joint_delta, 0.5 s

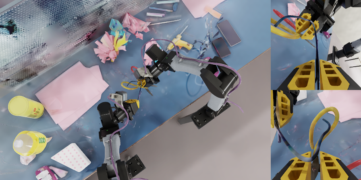R joints 16 106 59 -24 -53 -53, 310 -44 83, -3 82 -56, 98 -9 -19, 12. L joints -21 86 30 17 57 -14, 245 28 120, 9 -94 -34, -63 -32 70, 4. Camera 116 125 1167, 17 -12 -98, -57 -82 0

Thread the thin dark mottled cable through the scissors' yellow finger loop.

R496458463508609387488 L509501518363494492496
